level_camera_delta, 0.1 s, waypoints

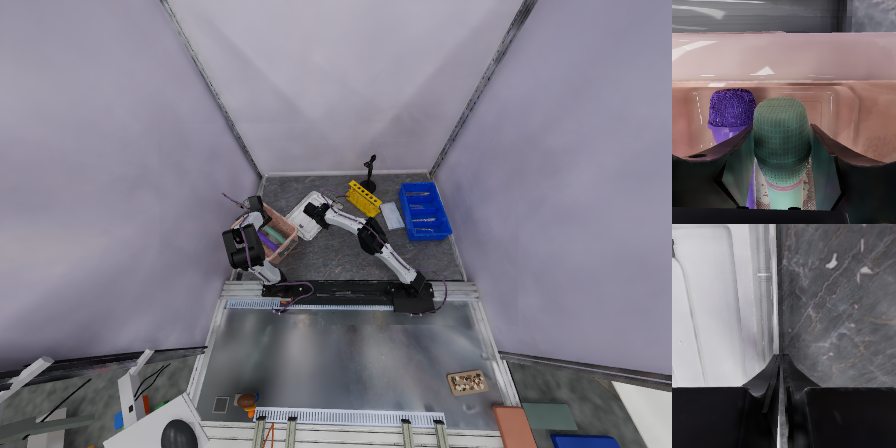R -91 929 527, 16 84 52, 77 23 -60, 4. L -442 893 506, -48 79 37, 63 2 77, 45. Camera 955, -3 87 49, 100 4 0

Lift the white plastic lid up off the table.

R503503497497500498496 L500500500500500500455
